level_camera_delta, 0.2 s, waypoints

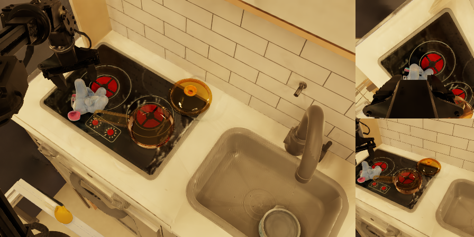R -182 534 385, -1 100 3, 94 0 33, 43. Camera 601, 0 87 49, 100 0 0

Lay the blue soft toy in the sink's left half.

R498501499498499499501
